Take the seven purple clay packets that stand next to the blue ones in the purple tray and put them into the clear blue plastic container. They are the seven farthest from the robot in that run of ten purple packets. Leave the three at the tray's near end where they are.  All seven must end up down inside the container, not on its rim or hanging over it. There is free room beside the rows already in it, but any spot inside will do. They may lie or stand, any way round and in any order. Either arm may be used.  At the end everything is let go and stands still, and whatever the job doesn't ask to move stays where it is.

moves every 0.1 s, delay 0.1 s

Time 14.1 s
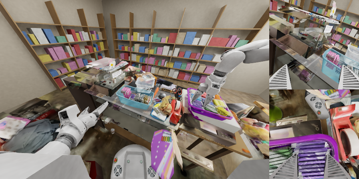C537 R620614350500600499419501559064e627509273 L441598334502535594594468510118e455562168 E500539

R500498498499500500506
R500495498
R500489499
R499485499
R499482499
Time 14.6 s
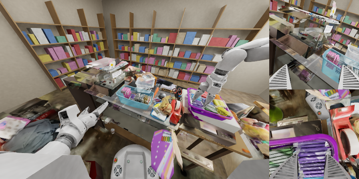C537 R620610349500600499420501559064e627508273 L441598334502535594594468510118e455562168 E500539

R499480500
R499480500
R499480500
R500488500
R500495500
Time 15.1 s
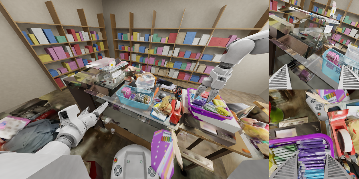C537 R620601349500600499419501559064e626505272 L441598334502535594594468510118e455562168 E500539

hold
hold
hold
hold
hold
hold
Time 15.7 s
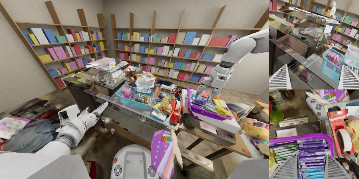C537 R620601349500600498419501559064e626504272 L441598334502535594594468510118e455562168 E500539

hold
R486497504
R472493508
R479494507
R479497508501498499500
R470500510
R467500511e490485513
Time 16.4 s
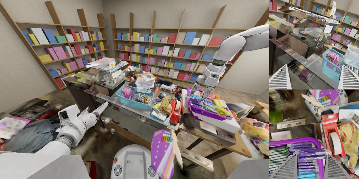C537 R607599353501600499419502558064e624501276 L441598334502535594594468510118e455562168 E500539

R467503510500498500500e488486514
R467503510
R465504510
R466505510500498500500
R465506510
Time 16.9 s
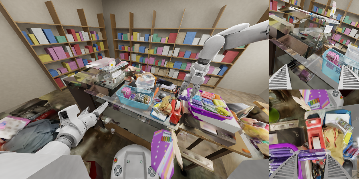C537 R591600358501600499417501556064e618495283 L441598334502535594594468510118e455562168 E500539

R465506509500498501500
R465506509
R464506509499498500500e479490520
R465506509e477489520
R468505510500498499500
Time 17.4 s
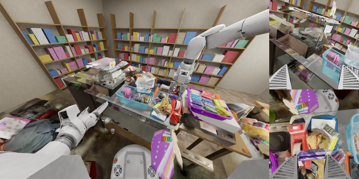C537 R573602362500600498416501554064e610493292 L441598334502535594594468510118e455562168 E500539

R466505511
R465505510500498500500
R465506510
R465506510500498500500
R466506510
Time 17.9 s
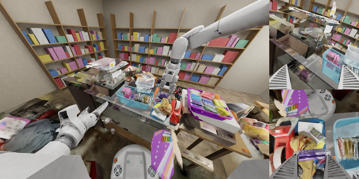C537 R555603368501600499414501551064e599492301 L441598334502535594594468510118e455562168 E500539

R466506509500498500500
R466506509
R467506509500498500500
R466507509e471505515
R465508509499498500500e469507515
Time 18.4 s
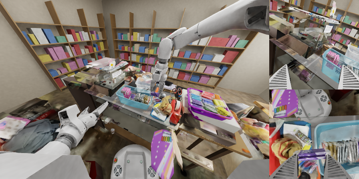C537 R538605372500600499413501549064e588495308 L441598334502535594594468510118e455562168 E500539

R466508510
R468515508
R469522507500498500500
R473522505
R479527504
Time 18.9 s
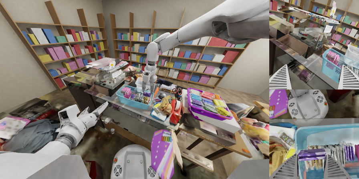C537 R524611377501600499412501547064e576501314 L441598334502535594594468510118e455562168 E500539

R483534504
R487532502
R492534501
R496537501
R499530499
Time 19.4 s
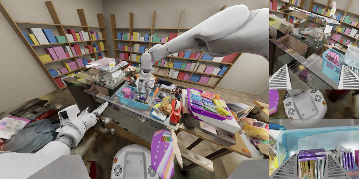C537 R518627378500600499412501547064e570511317 L441598334502535594594468510118e455562168 E500539

R500526499
R501525501
R501522500
R500518500
R500515501
